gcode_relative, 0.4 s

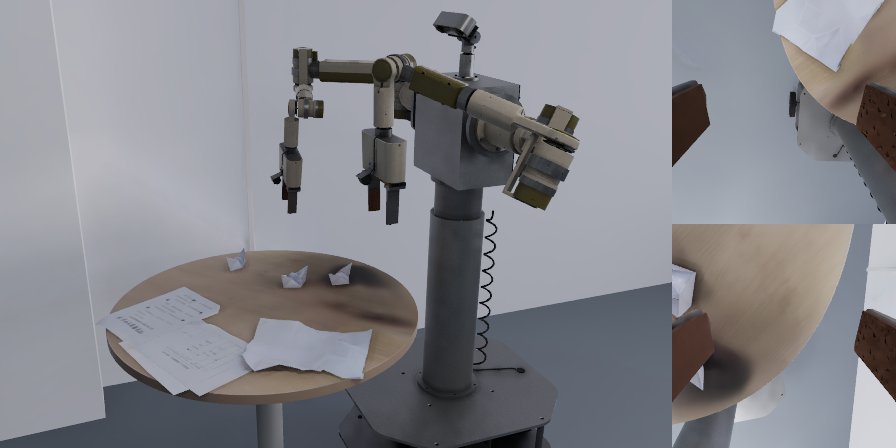R 430 -263 207, 1 -15 -99, -11 -98 14, 84. L 407 380 383, -1 1 -100, 1 -100 -1, 84. Camera 989 1676 872, -32 -88 -34, -94 34 0

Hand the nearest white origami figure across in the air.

T1 G91 G1 X-84.5 Y131.3 Z-101.4 A6.2 B0.2 C-0.7 S84.0
